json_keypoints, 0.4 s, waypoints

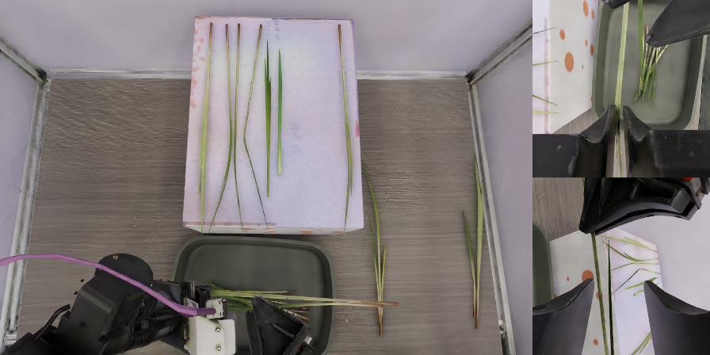R 210 5 322, 58 80 -17, 46 -15 87, 52. L 235 79 289, 11 -70 -71, -99 -3 -12, 6. Camera 298 -5 851, 21 -2 -98, -1 -100 2
{"right": {"points": [140.2, -90.7, 343.0, 193.2, 10.2, 291.1, 226.5, -0.5, 353.5]}, "left": {"points": [221.3, 162.6, 373.7, 222.0, 78.2, 287.4, 247.5, 79.1, 290.5]}}

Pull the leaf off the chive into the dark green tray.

{"right": {"points": [147.1, -85.5, 330.6, 198.9, 15.6, 277.8, 231.8, 6.2, 341.3]}, "left": {"points": [221.3, 162.6, 373.8, 223.9, 78.3, 287.7, 245.6, 79.0, 290.4]}}
